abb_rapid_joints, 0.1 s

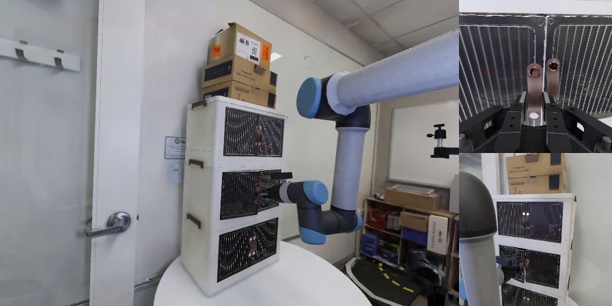R joints -193 1 87 -252 -78 -3, 726 19 420, 97 -1 -26, -1 -100 0, 19. Camera 92 558 623, 86 -50 -3, -50 -86 5
MoveAbsJ [-193.2,0.7,86.9,-252.0,-77.9,-3.1], vmax, fine, tool0;
g_MoveTo 19.0;

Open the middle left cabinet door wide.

MoveAbsJ [-191.4,0.6,89.0,-254.4,-83.4,-2.1], vmax, fine, tool0;
g_MoveTo 0.0;
